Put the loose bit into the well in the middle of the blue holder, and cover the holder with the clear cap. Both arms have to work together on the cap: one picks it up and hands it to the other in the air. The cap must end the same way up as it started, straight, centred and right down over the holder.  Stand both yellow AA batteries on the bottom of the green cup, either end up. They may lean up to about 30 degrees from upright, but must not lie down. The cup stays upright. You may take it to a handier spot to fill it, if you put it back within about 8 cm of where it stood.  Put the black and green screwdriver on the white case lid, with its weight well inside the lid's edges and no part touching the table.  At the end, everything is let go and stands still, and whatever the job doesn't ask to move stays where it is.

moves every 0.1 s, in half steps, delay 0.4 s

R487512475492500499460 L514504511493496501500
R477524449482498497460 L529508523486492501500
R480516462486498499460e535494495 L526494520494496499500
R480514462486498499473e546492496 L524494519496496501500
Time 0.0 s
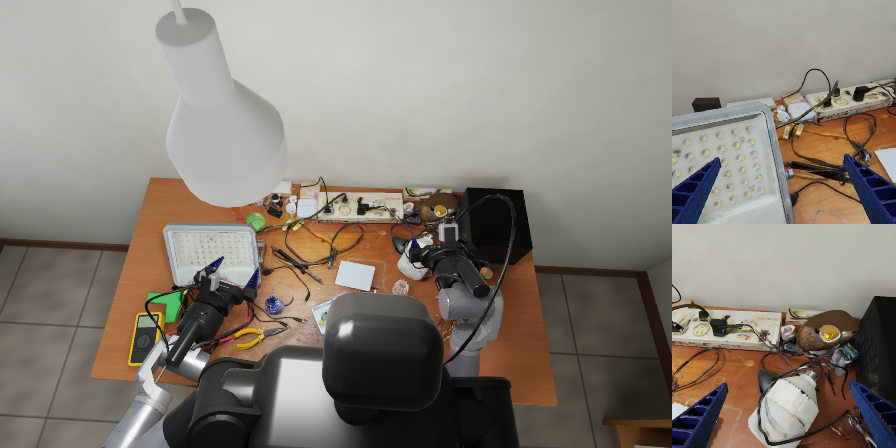C564 R569752368491555583599501510104e575752262 L438756349532525591595496468103e402712225

R475522448482498497486 L528506521487492503500
R466524440479498496500 L540500527487492500500
R478516464487498497500e533492502 L527498517494496499500
R478514464489498499500e545488505 L523500515494496499500
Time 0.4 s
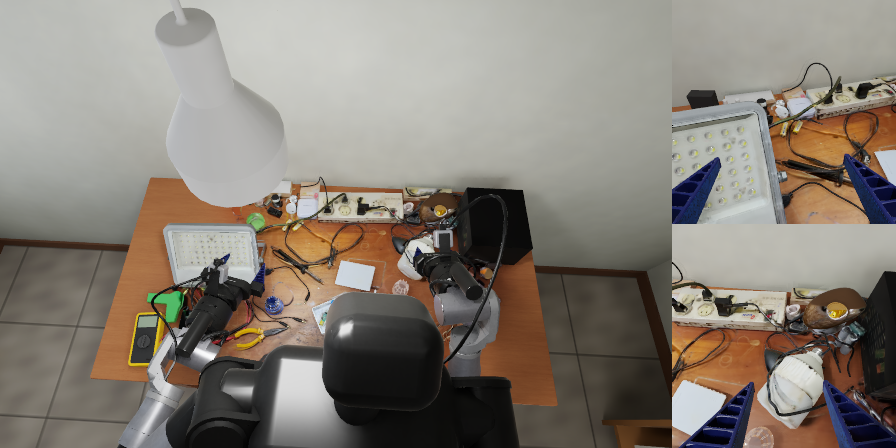C564 R566756360491563577599502510054e577752261 L442758352528532591596495472103e406720227

R477522449483498495500 L522506518488492502500
R466526440479496496500 L533500525488492502500
R478514464487496500500e559476522 L523498515494496499500
R484516464486496496500e599448543 L521500514493496501500
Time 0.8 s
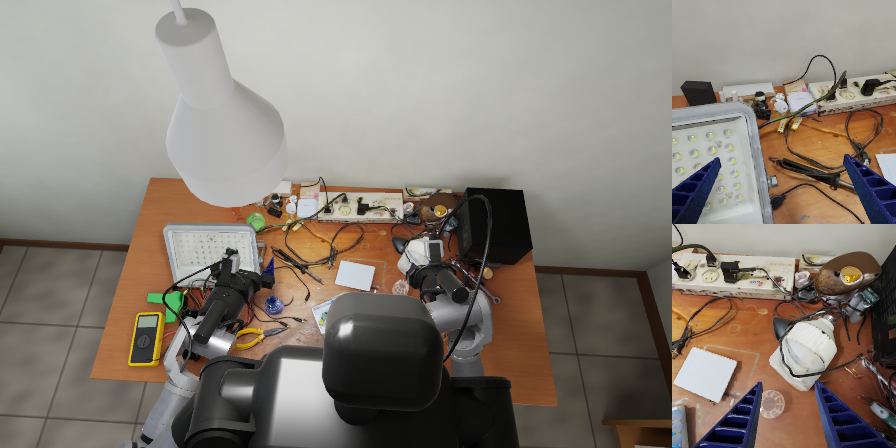C564 R561760350492572569599501510046e582750261 L447759356523540589597494478103e411730232

R477524449481498495500 L521508516486494501500
R478526448481494492500 L529500520490494500500
R477528449481494495500 L525504521488492502500
R473532445478496495500e533442566 L529510520483490501500
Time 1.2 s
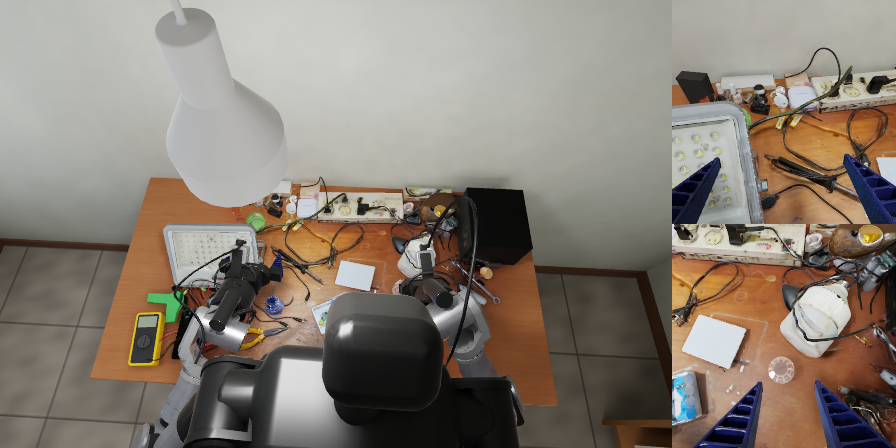C564 R556765340492580560599502511046e592746265 L451760359518547587598494483103e416738240

R484522464486498496500e525452552 L521502516490494500500
R487520472486496496500 L520504515490494500500
R481528461479498496500 L515512516484490503500
R480532460479498496500e491486533 L523508522483492501500
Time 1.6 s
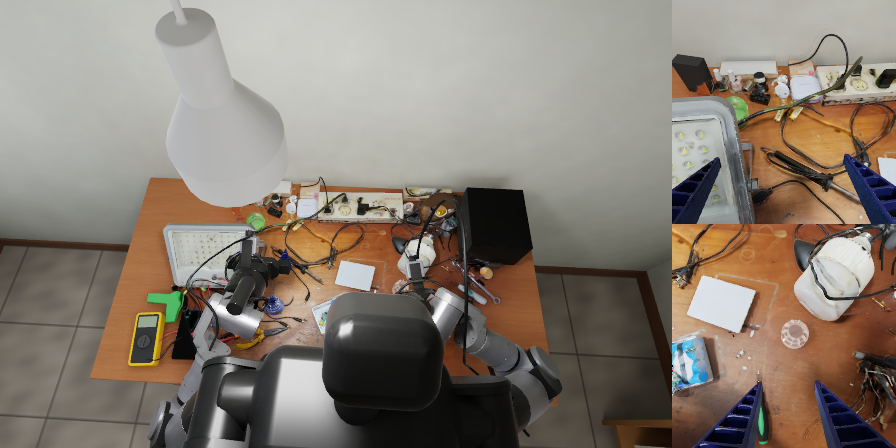C564 R551771329493588547599501512046e607734276 L455762363512556582599494490103e420744251

R485532466482498497500 L521508519483490501500
R489530470485498497500 L517508517484490503500
R489526473485500497500e493488523 L517508515484492503500
R488524476485500497500e498478530 L513508513486492501500
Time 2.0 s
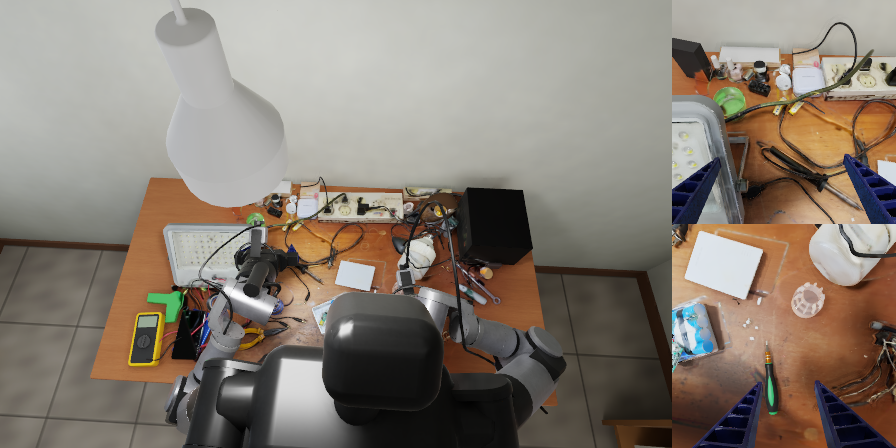C564 R548776322495594535599500513046e608729284 L458764366506564577600495497103e426747264

R492520484487498497500 L513508513487492500500
R493518482489498499500 L510508512488494502500
R492516484490498498500 L509506511488494502500e506486542
R493516485492500499500e500476526 L509506508491494502500e500484538
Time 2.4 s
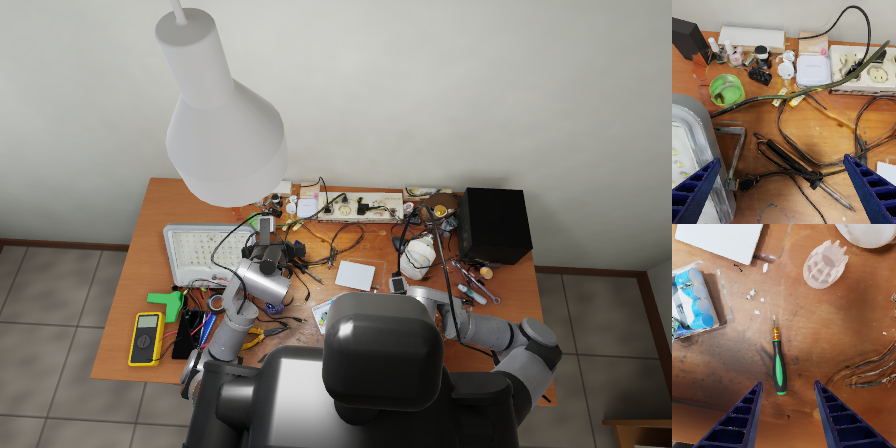C564 R545782315496597524599500514046e606728288 L461766369500573569600496504103e431747277

R494514487492500499500e505464532 L508506509491496502500
R502506496 L505504503494498502500
R497506497 L505502503496496501500
R498508494496500498500e501478520 L505504503494496499500
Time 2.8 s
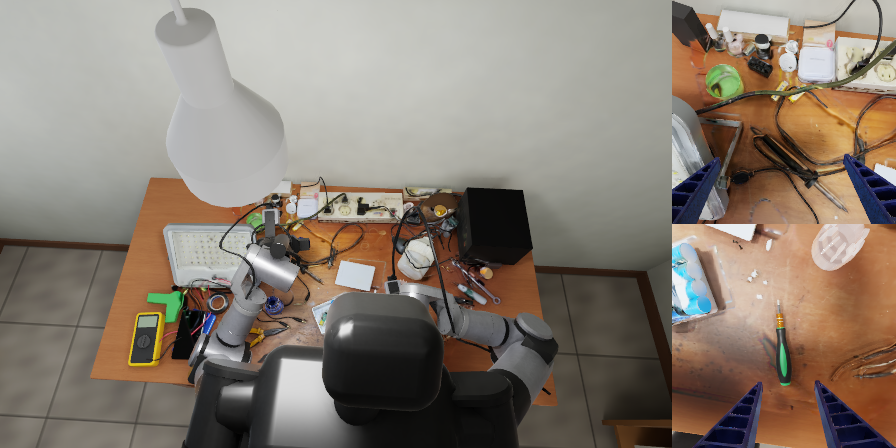C564 R543785312497599516599500515046e605727291 L463767371496578562599497510103e435746286

R496506493e503468526 L505502503e494488518
R500504497497498500500 L504502505496498501500e491486520
R498506494497498500500 L502504506494498502500
R498508494496500498500 L507504505493498501500
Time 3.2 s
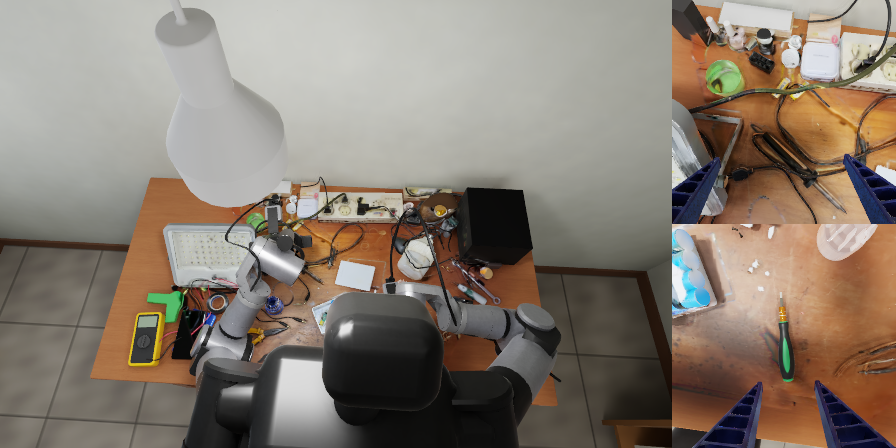C564 R542787310498599513599500515046e605722295 L464768372494581559599499513103e436744290

R496508493e498476520 L505504503493496501500
R500504497e502474519 L504502502
R504500502 Le491494505
Le488496502
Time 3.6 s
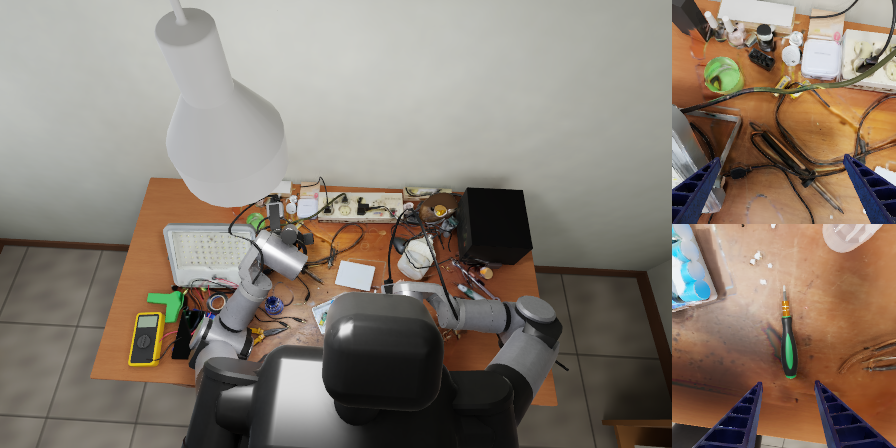C564 R542788309498599510599500516046e605719298 L465769373492583556599500514103e436742293

hold
hold
hold
hold
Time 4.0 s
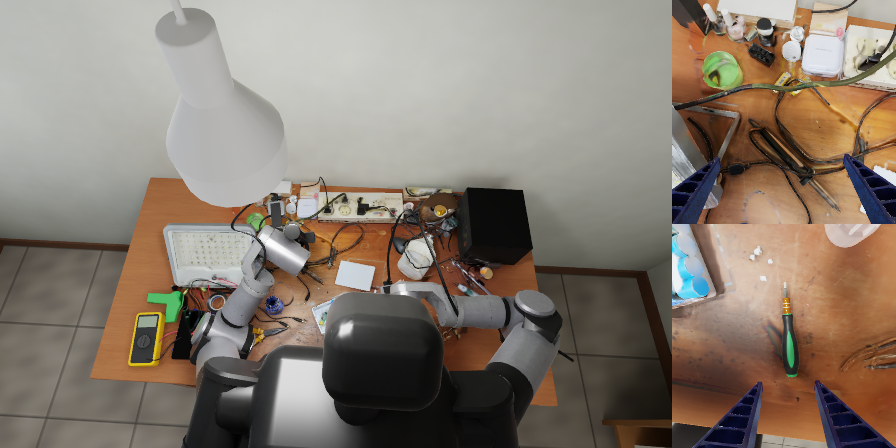C564 R542789308499600509599500515046e605716300 L465769373491584553599500516103e436741296

hold
R502530496507496502500 L485508525496500501460
R505560493514494504500 L472518548490498503460
R507546484506496501500 L473512537493496504460
R506544488506496501500 L478514536491498502460
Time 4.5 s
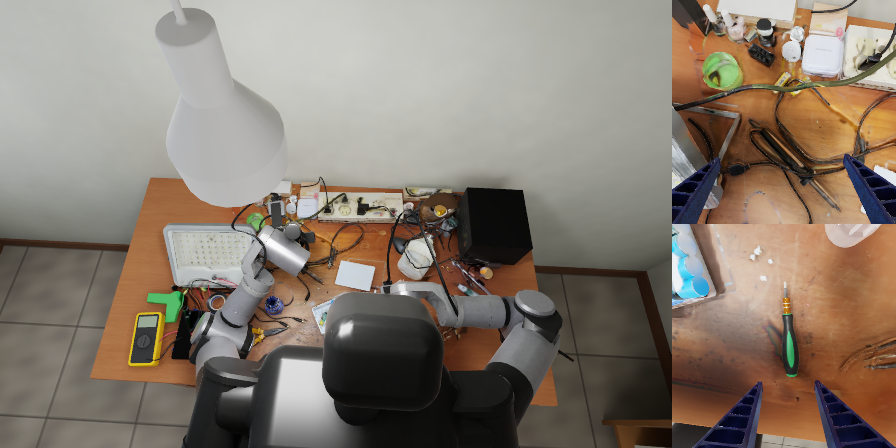C564 R542789308499600509599500515046e605717300 L465769373491584553599500516103e436741296

R502558499510496502500 L471520550490498503467e490462542
R507556489506498501500 L468516547490496503483e488460539
R503544497 L469518541488498504500
R498542504 L471522547488498504500
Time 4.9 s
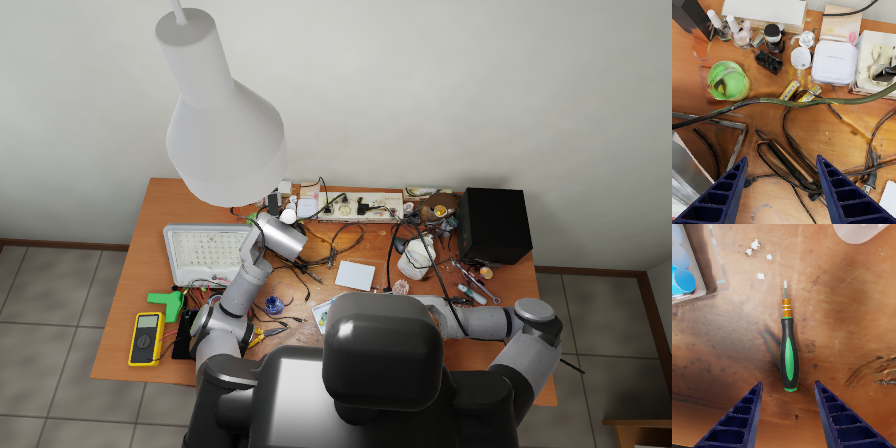C564 R542797308497599517598500519046e607720296 L461772380490587549599503516051e436737301

R500526503499500498460 L465522546490496503500
R500508500499500498460 L470524540490496503500
R500500500500500500468 L471524531491498502500
R501500502500500500479 L476524525493498501500
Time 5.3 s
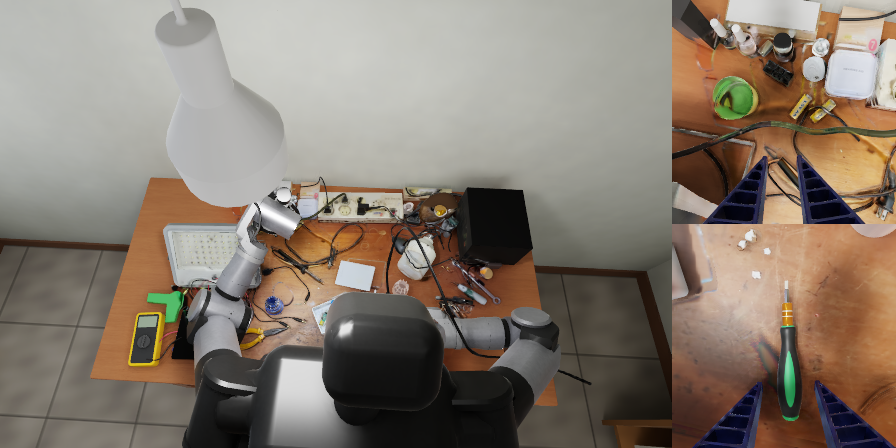C564 R543807308496598521598500520046e607723292 L456776390487590542598506517026e436730308

R501470504500498500479 L478524518493498501500
R499442508500494500479 L483522514
R494426518500482500490 L488520510
R494434521499474498490 L491516505497500500500
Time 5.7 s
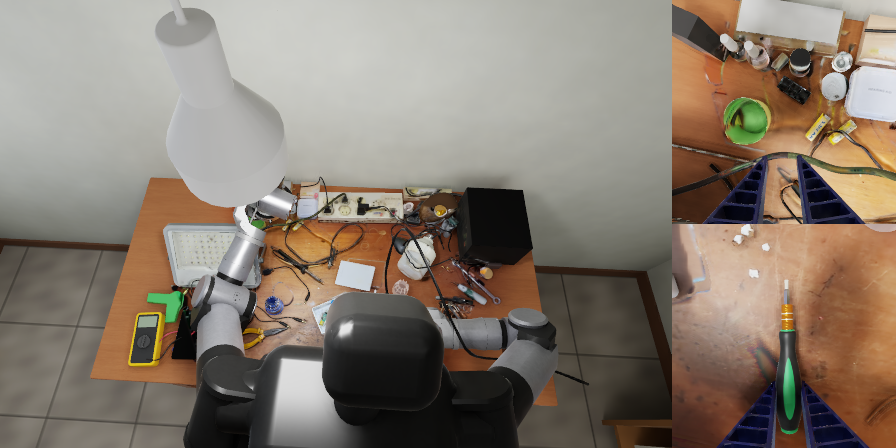C564 R543809308496598520598500520022e607724292 L449780398485592536598509518026e439724315

R495446522500478500490 L493512504
R495456517500480500490 L495510504498500501500
R497464513502482499490 L496510501
R497470513502486499490 L497506503
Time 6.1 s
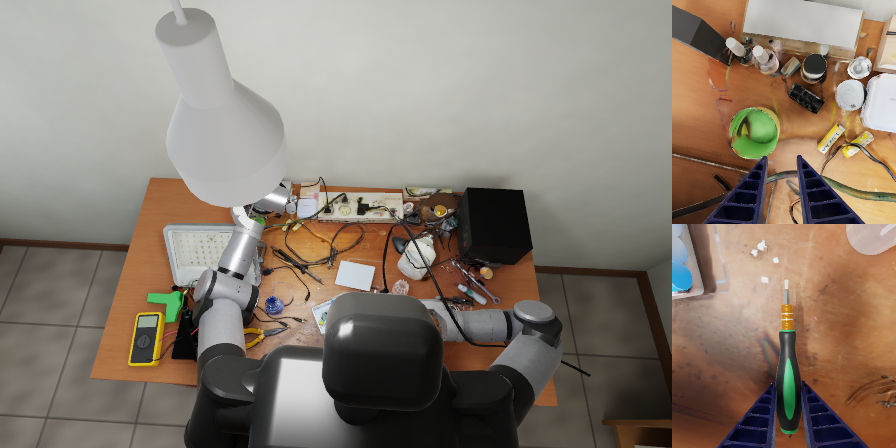C564 R542799310495598518596500529022e608719296 L446785401484593534598510519026e441721317

R498478510499488498490 L497506503
R499484508500492500490 L497504503
R501492507 L497506503497500500500
L495508504
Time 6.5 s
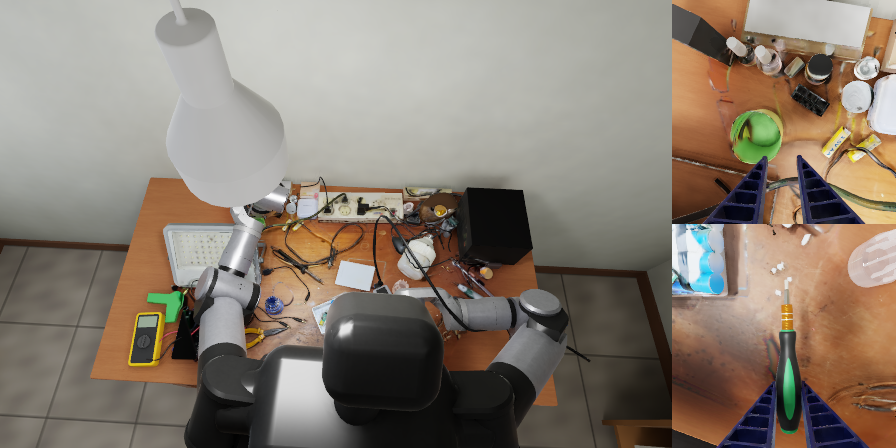C564 R542791312493598516591499542022e608713300 L444786401483593533598511519026e441720318

L498506501
L497508500
L497510503
L496510501497500500500
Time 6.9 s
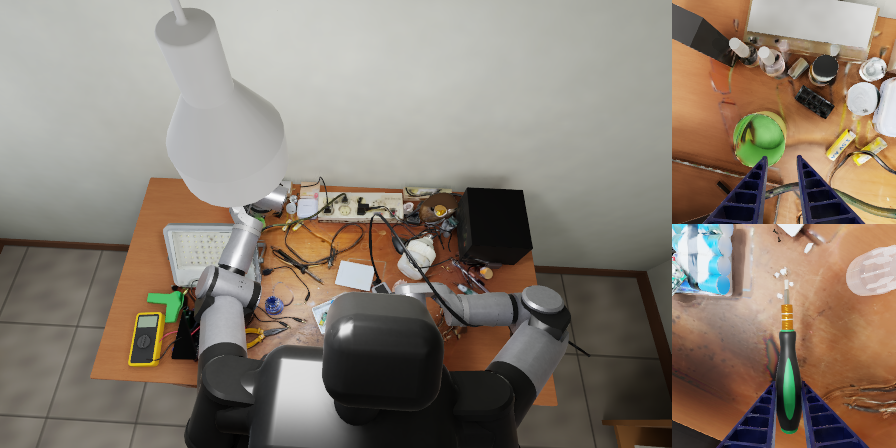C564 R542788313493599516589499546022e608711301 L443787402483593532598511519026e442720318

L497506503
L500504503
hold
L504500499
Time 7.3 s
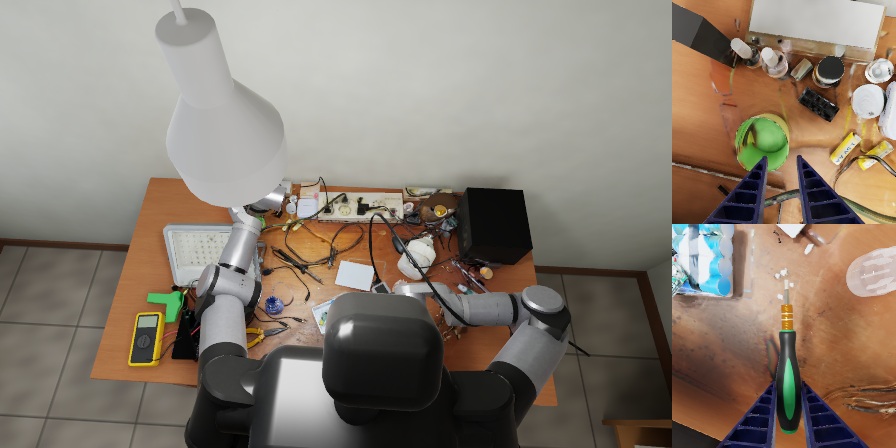C564 R542788314493598516589499546022e608711301 L442789403483593532598511519026e443719319

hold
hold
hold
hold
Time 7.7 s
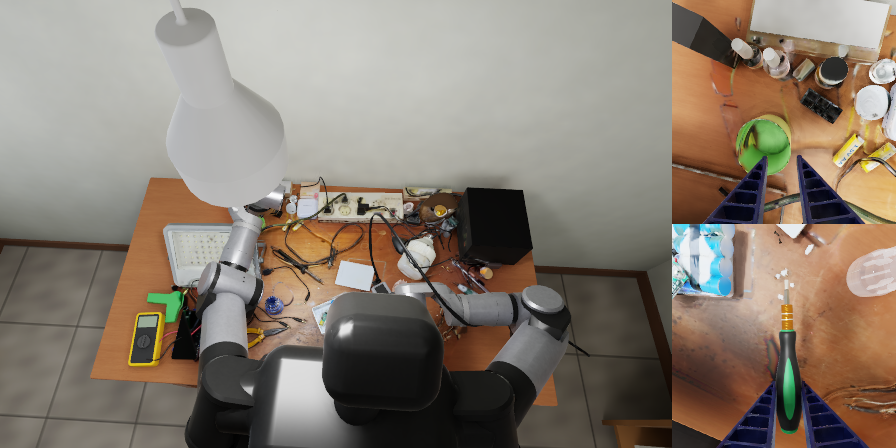C564 R542788314493598516589499546022e608711301 L441790403483593531598511519026e443718320

R489502522499488498490 L502520499
R477504545497474497490 L501538502501500502500
R469504564497470497490 L500546500
R469504566497468497490 L500542500
R480504545500482497490 L497524500
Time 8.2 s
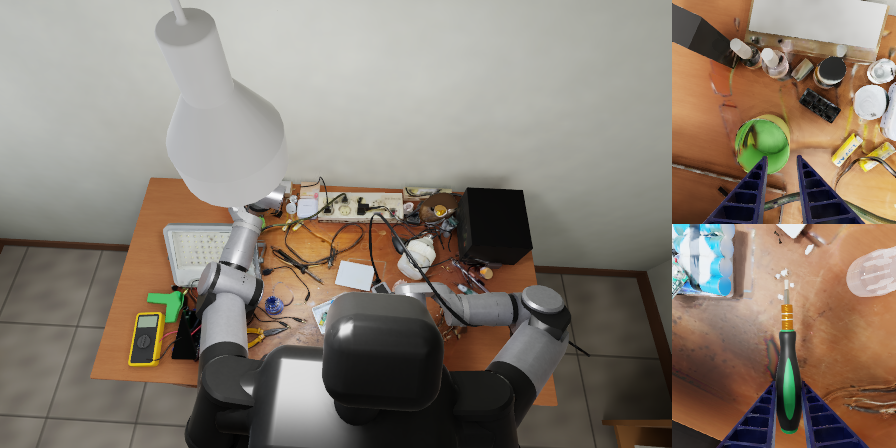C564 R541788314493599515588499548022e607711302 L442790403483594531598511519026e444718320

R481504544499482496490 L497520500e504504499
R475506554496470495490 L498522504
R483502545499482498490 L500516500e504502499
R484504544499482498490e470504514 L497504500501500502474e496506495
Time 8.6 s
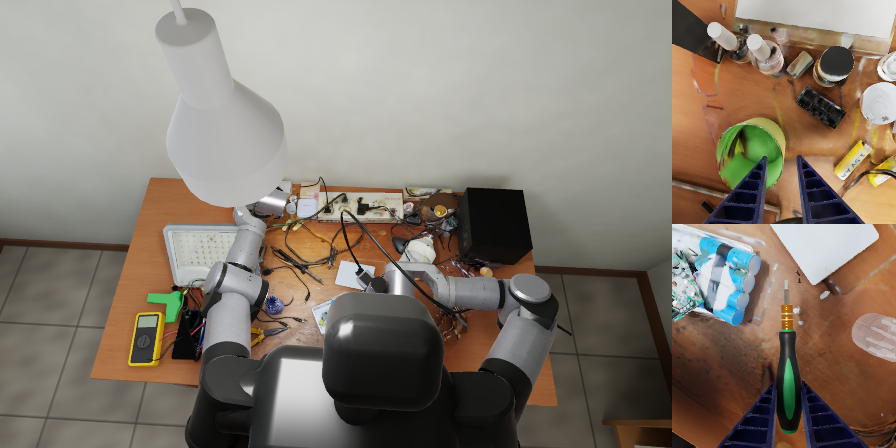C564 R535789325491599512575499566022e601709308 L442799403483593531598511519026e447718320

R473506553497470497490 L498498501503500500474e493508495
R479504543497482497490 L496498501501500502487
R481508544497482497490 L496498501
R477514555497472497490 L496498501
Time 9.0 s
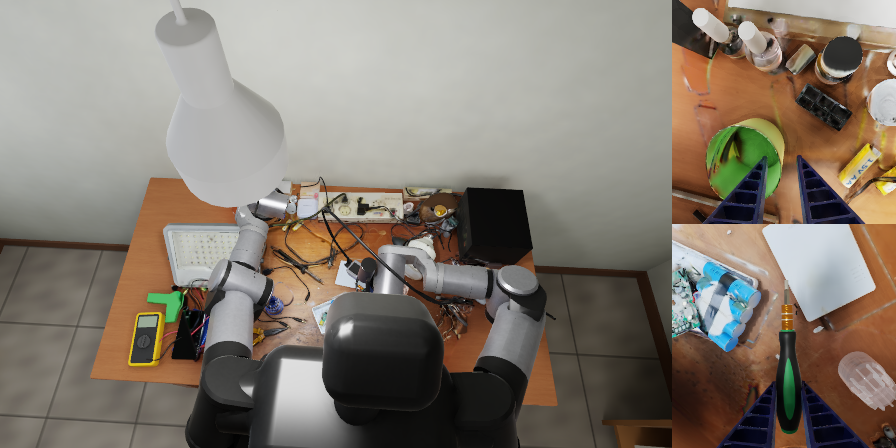C564 R531790333492599509563498578022e594708312 L443802403483593532598511519020e449717321

R483510542499482498490
R489522540497484497490 L497476503
R484536547496474495490 L498452504
R487532541499482496490 L502454509
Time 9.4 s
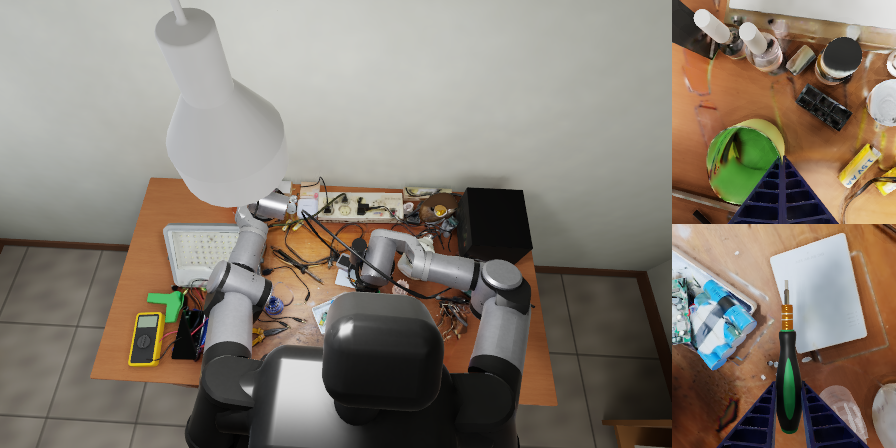C564 R526791343492600505547499588022e586708315 L442802403483593532598512519002e448718320

R499534527500492497490 L512452506
R501542520499492498490 L517440499
R500546516497492497490 L519430505
R502538509 L524432504
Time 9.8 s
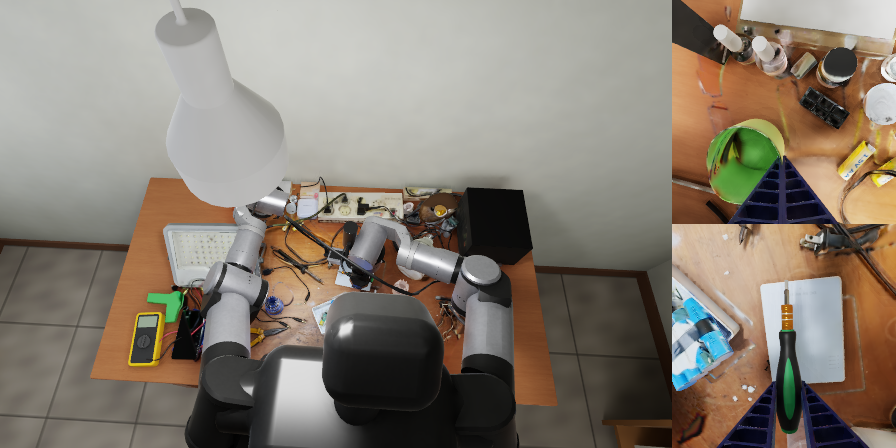C564 R522795352493600502531500595022e577709318 L442796403482593532597512519002e446718320

R504530502 L525434503
R504520499 L521454504
R502510499500500500515 L508482504
R502504499500500500515
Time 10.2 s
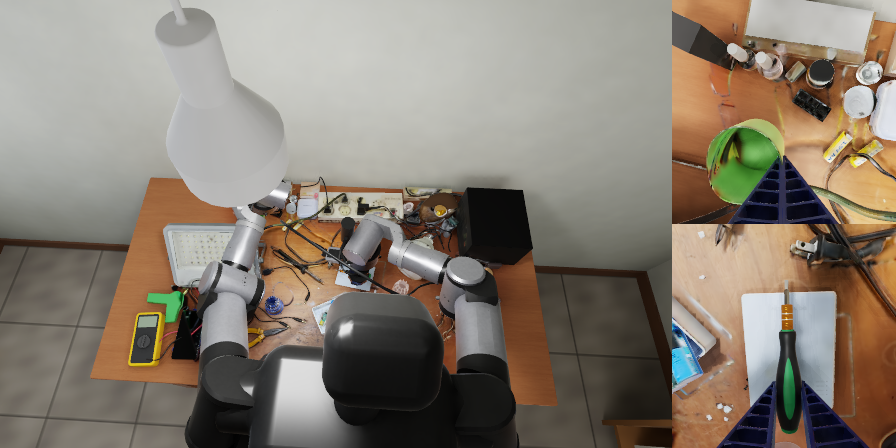C564 R521803356493600502525500597022e570711317 L445785403482593532597513519002e444717320

R503502497500500500513
hold
hold
hold
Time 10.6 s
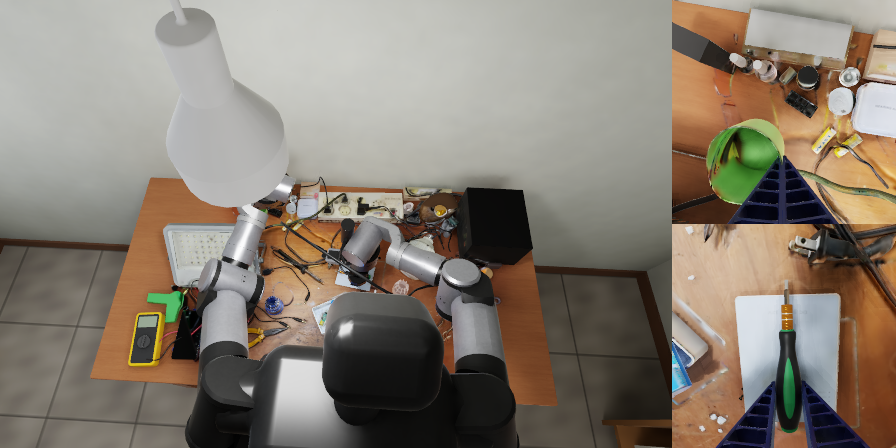C564 R521806356494600502525500597028e569713317 L448778403482593532597512519002e444716321

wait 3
R500482500
R500468500
R497464503
R497478503
R498482501
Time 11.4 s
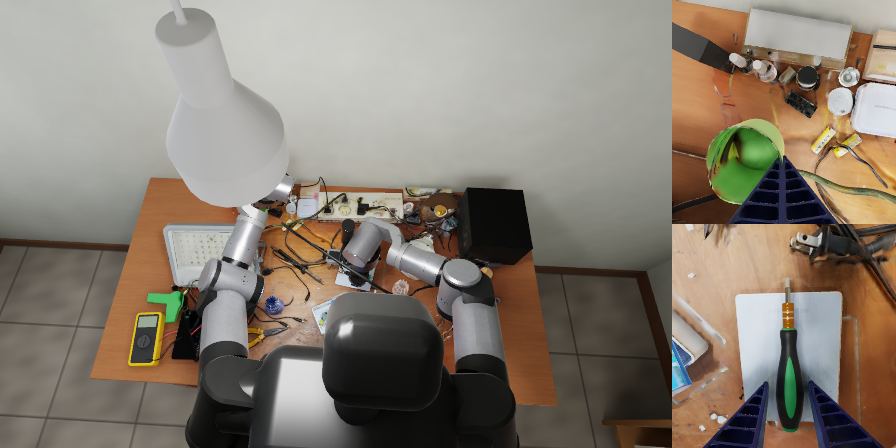C564 R522805356494600501525500597035e570712317 L448778403482593532597512519002e444716321

R500480500
R498480501
R498484501e502502499
R498484501e502504499
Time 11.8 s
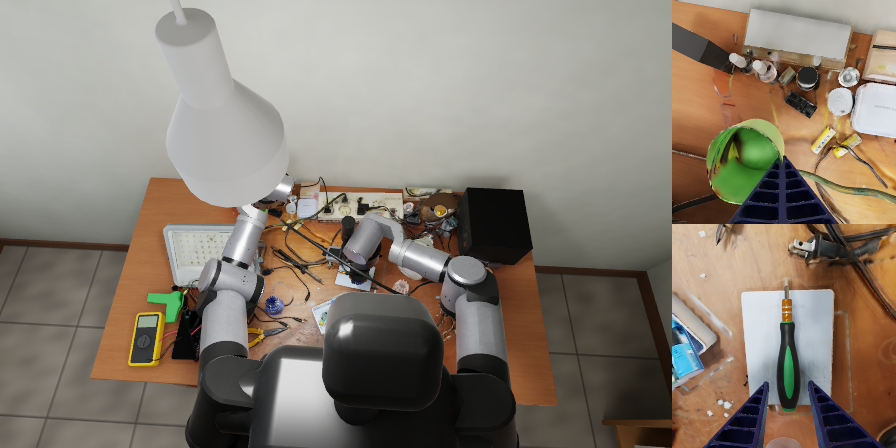C564 R522800356494600502525500597035e571710318 L448778403482593532597512519002e444716321

R496486498
R497488500
R498488501
R498490501
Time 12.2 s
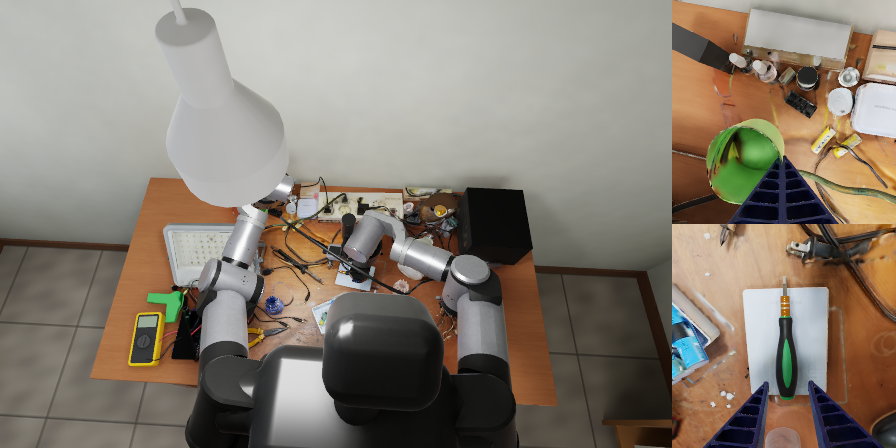C564 R522797356494600502525500597035e572709318 L448778403482593532597512519002e444716321

R498494501
hold
hold
hold
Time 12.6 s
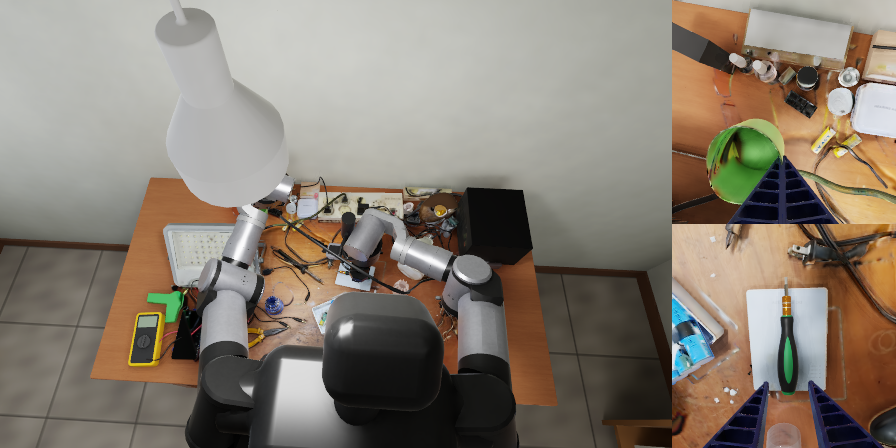C564 R522795356494600502525500597035e573709318 L448778404482593532597512519002e444716321

R507472499 L523496481
R514446499 L548492464
R510460502 L538498474
R514476499505508506500 L537500473
R529478494506516511500 L545498461500502500499
R536474497507518512500 L563496454
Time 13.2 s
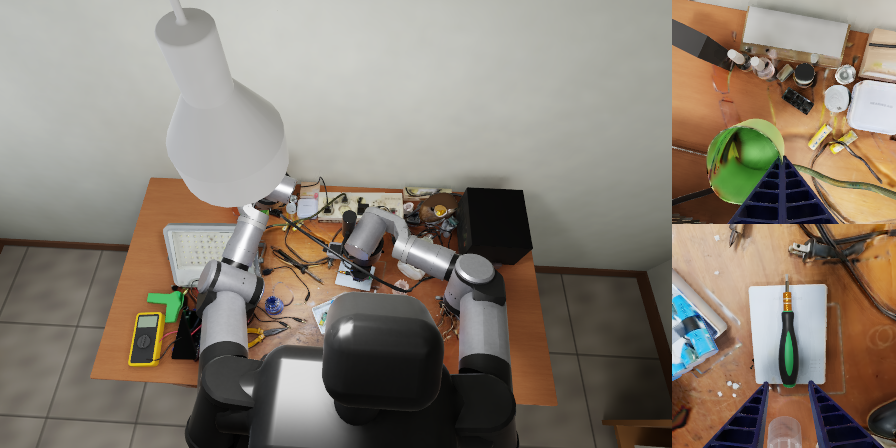C564 R523791356494600501526500597035e575708318 L450777401482593532597511520002e444717320

R517484496504510507500 L537498473
R517490496504510507500 L534502469e498506494
R525492495506516511500 L541504456e496510493
R535492495507518512500 L554504449
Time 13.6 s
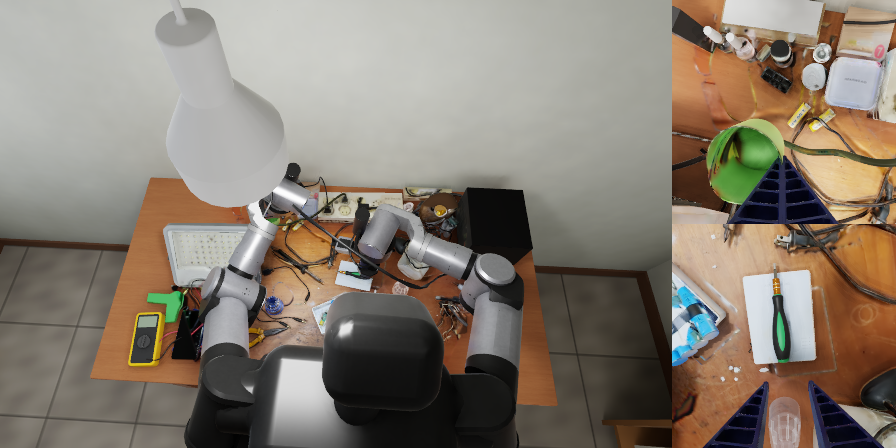C564 R528785356490599505533499594035e584705317 L460776395483593533598511519002e445722317

R516496495504510507500 L536504468
R515496496504510507500 L533508465
R519494498505512509500e535512474 L539510453498502501499
R529496497508516509500e543512467 L553514441e500512490
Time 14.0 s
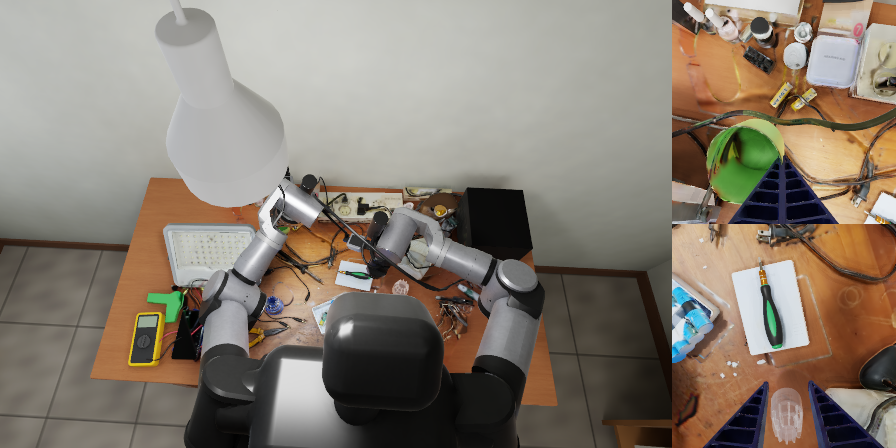C564 R533783355484598510543497590035e593705314 L468775387483593533598511519002e445725315

R513498494504510507500 L531510465e490498500
R513498494502508506500 L525512464
R516494497504510507500 L535512454
R522496498505512506500 L541516446
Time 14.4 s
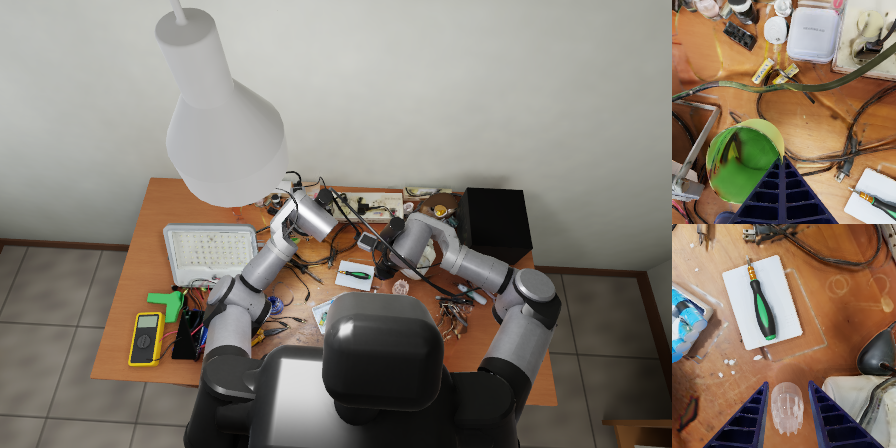C564 R537782355479597516551497586035e601706309 L477776379484593533598511518002e447728313

R519496498506512508500 L536514450
R520496496505512509500 L543516445
R515498496502508506500 L528510462
R513498497502508506500 L525510464
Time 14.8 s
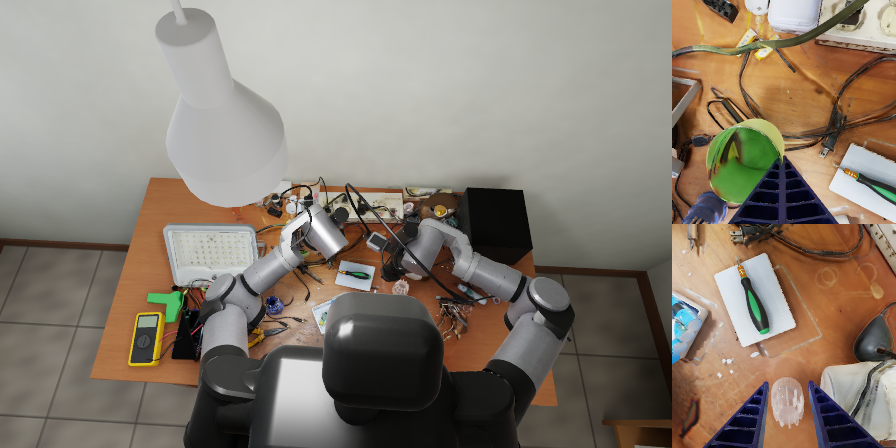C564 R541781354476595520558497581035e607706305 L484779370484593532598510518002e445727313

R516496497504510507500 L528514459501502502499e506490508
R519496498505512506500 L534516457
R516496497505510506500 L529516463
R513498497502508506500 L528516467
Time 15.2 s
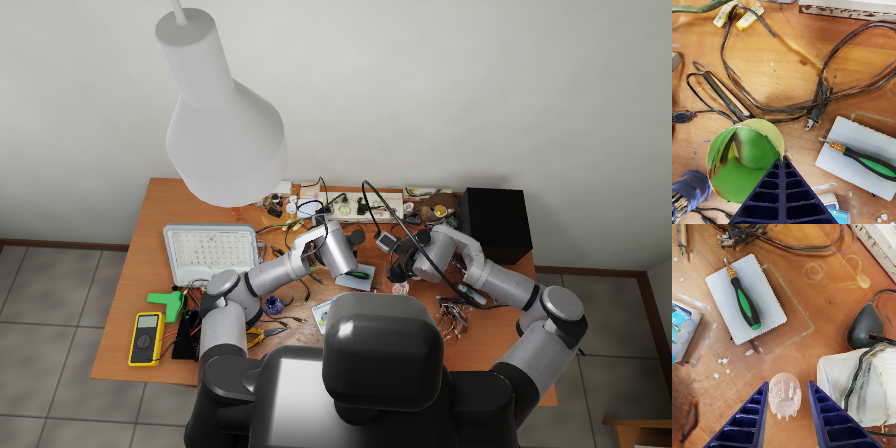C564 R545780354473593525564498577035e612705300 L491781361484593533598511517002e445726315

R512498498504508505500 L524518470e509486511
R509498498504506505500 L519516476e507480515
R510498497501506504500 L515514483
R509498498501506504500 L513518484
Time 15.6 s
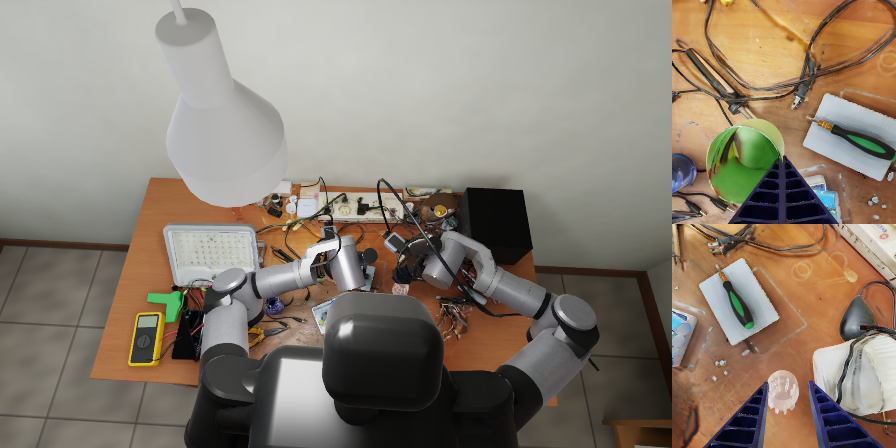C564 R548779353471591529570499572035e616705295 L497784354484593533598511516002e447725315

R506498498 L514518486
L510518487e504478515
L508516488e504470520
L500508500
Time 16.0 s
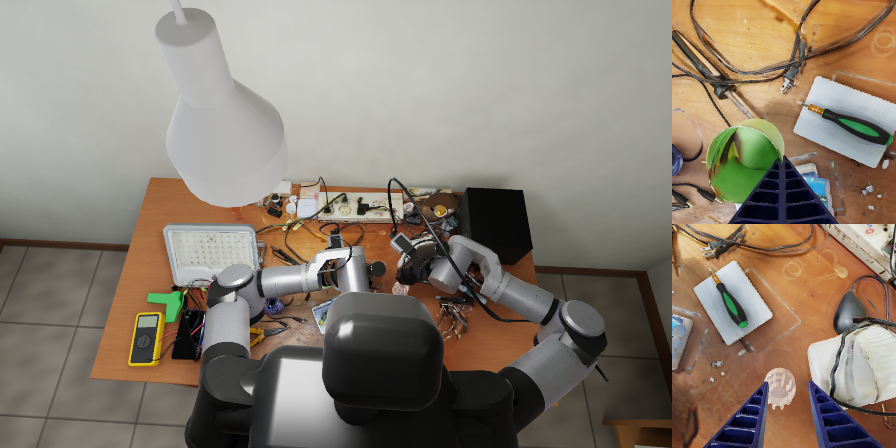C564 R551779353470590532573500568035e619704292 L501787349484593533598511516002e449723317

L502508496
L503510495e504480512
L503508495e503472516
L498506501
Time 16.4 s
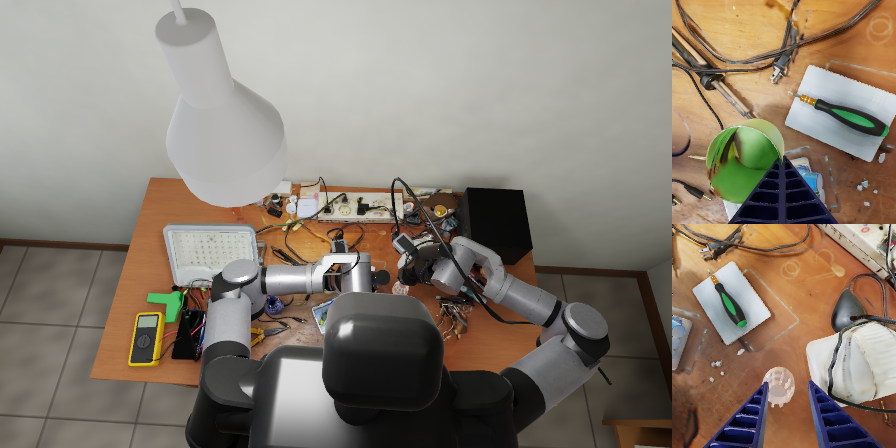C564 R551779353470589533574500567035e620704291 L504790347484593533598511516002e451721319

L503508497
L505510493
L505508493e506480511
L502506496e504478512
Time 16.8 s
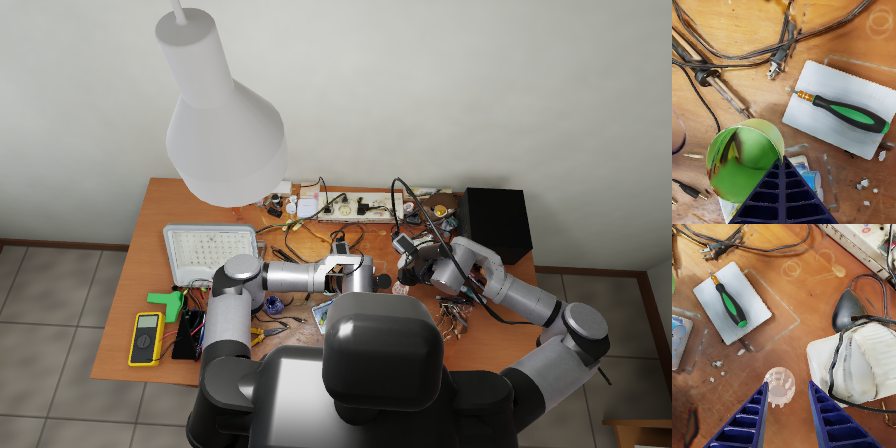C564 R551779353470589533574500567035e620704291 L504791346484593533598511516002e451718321

L497500505
L496502501
L497502500
hold
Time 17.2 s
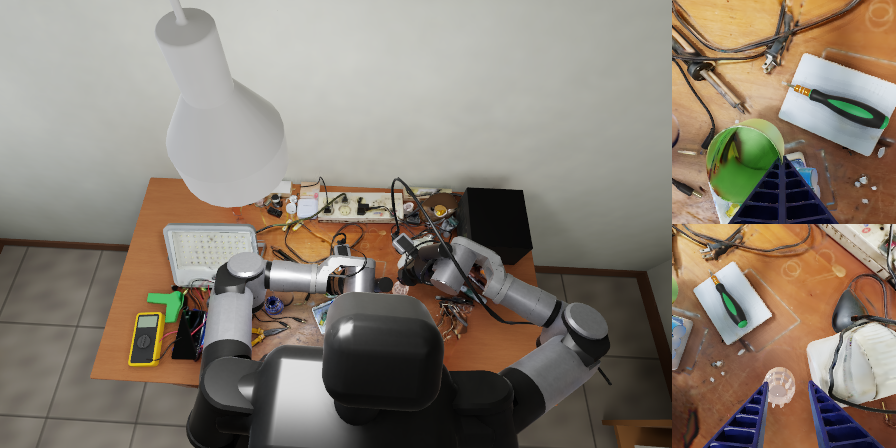C564 R551779353470589533574500567035e620704291 L506793345485593533598511516002e453716321

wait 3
L499514498
L497526497
L497520497
L499518498e501492504
L502518499e504490505
L498516501
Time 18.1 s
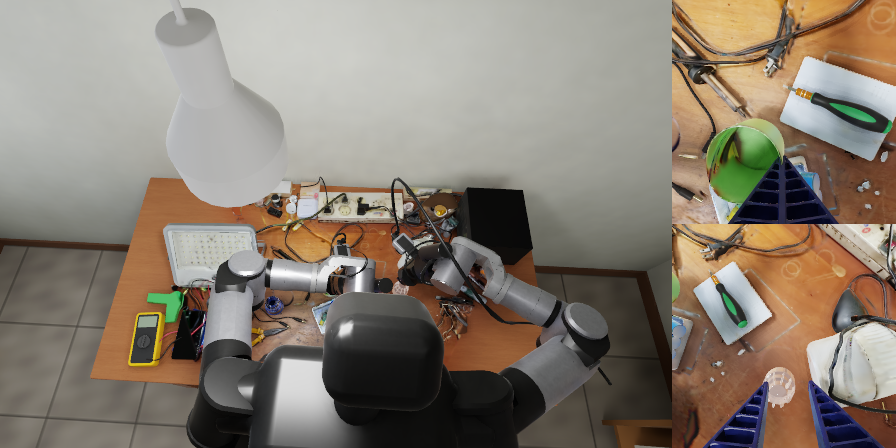C564 R551779353470589533574500567035e620704291 L505794345484593533598511516002e453715322

L498512501
L500512500
L500514500
L502516499
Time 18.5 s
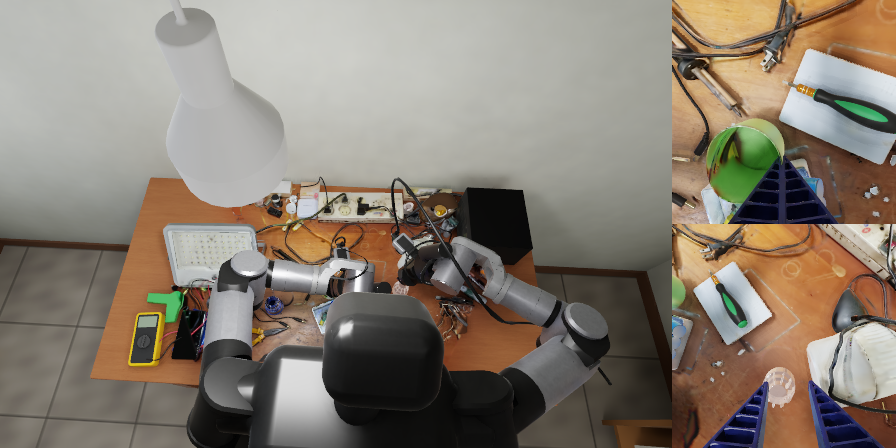C564 R551779353470589533574500567035e620704291 L505798345484593533598511516002e453715322

L502514499
L502508499499502498518e503494503
L502504499499502498518e501492504
L498500501500500500513
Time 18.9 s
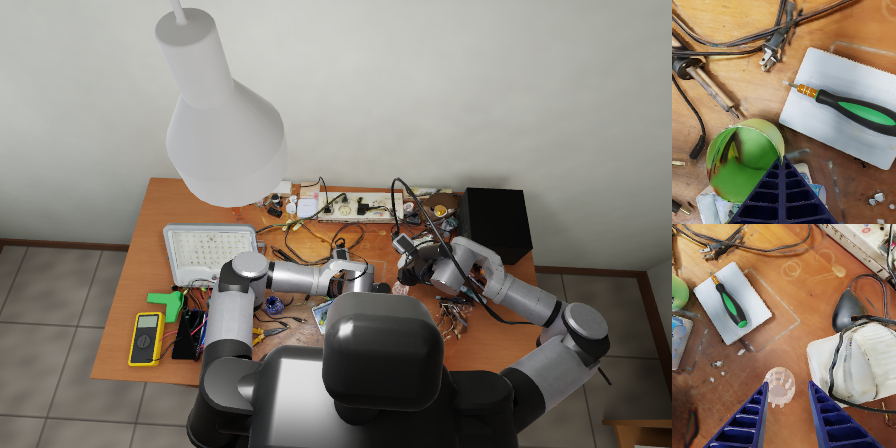C564 R551779353470589533574500567035e620704291 L505800345484593533598511516002e454716322

hold
hold
hold
hold
